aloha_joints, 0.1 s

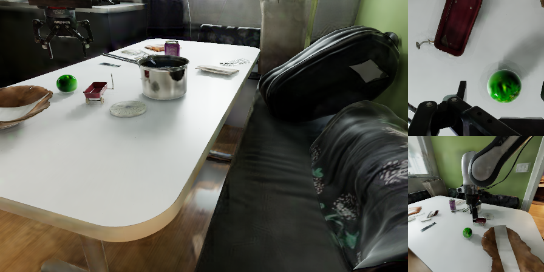R joints 18 37 10 -97 -5 135 -35, 601 307 120, -2 2 -100, -90 44 3, 88. Camera 261 -506 314, 67 55 -50, 64 -76 3
[0.316, 0.639, 0.166, -1.698, -0.096, 2.350, -0.614, 1.00]

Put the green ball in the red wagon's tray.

[0.354, 0.680, 0.170, -1.633, -0.143, 2.322, -0.655, 1.00]
